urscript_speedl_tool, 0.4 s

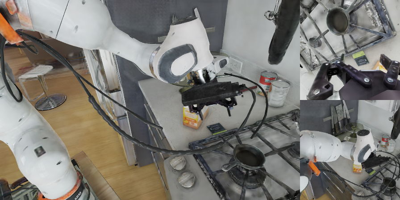R 188 422 492, 31 95 -1, -92 31 25, 85. Camera 576, -6 55 83, 99 10 0

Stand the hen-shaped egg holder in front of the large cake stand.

speedl(in_tool([-0.127, 0.062, -0.050, -0.12, -0.08, 0.09]), a=5)
rq_move(0)
